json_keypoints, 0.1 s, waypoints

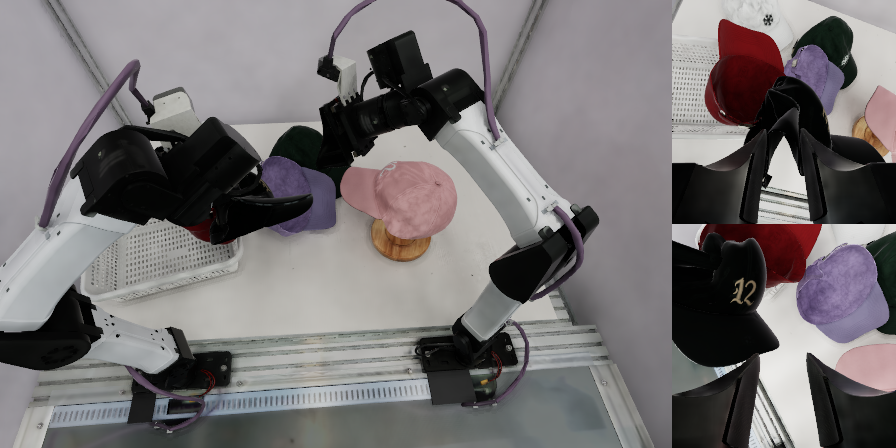R 280 -23 354, 26 79 -56, 82 -49 -30, 44. L 215 163 377, 85 14 -51, 26 -95 16, 30. Camera -190 -9 841, 55 -3 -84, -7 -100 0
{"right": {"points": [248.7, -117.3, 420.4, 254.1, -7.1, 363.3, 306.5, -38.1, 344.2]}, "left": {"points": [113.1, 145.8, 438.4, 221.0, 139.0, 380.8, 208.4, 186.2, 372.8]}}

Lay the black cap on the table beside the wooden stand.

{"right": {"points": [254.5, -130.2, 398.7, 238.5, -22.1, 339.4, 301.8, -35.3, 333.8]}, "left": {"points": [113.1, 145.3, 438.2, 217.4, 152.8, 378.6, 212.3, 171.9, 375.3]}}
